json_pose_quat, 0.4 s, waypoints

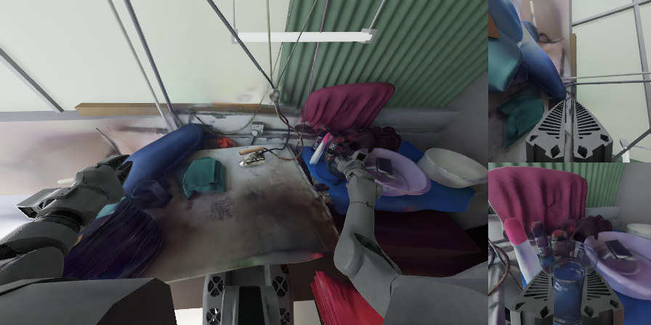R 627 -593 141, 76 -45 -47, -50 -86 0, 82. L 364 412 426, 92 24 -30, 31 0 95, 17. Base. Head 0 47. Camera 58 25 754, 67 0 -74, 0 -100 0
{"right": {"position": [0.627, -0.593, 0.141], "rotation": [0.136, 0.827, -0.223, 0.499], "gripper": 0.082}, "left": {"position": [0.364, 0.412, 0.426], "rotation": [0.340, 0.518, 0.620, 0.482], "gripper": 0.017}, "base": [0.000, 0.000, 0.000], "head": [0.000, 0.827]}

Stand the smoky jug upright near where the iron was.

{"right": {"position": [0.623, -0.592, 0.149], "rotation": [0.137, 0.830, -0.220, 0.494], "gripper": 0.074}, "left": {"rotation": [0.339, 0.517, 0.622, 0.481], "gripper": 0.018}, "base": [0.000, 0.000, 0.001], "head": [0.000, 0.824]}
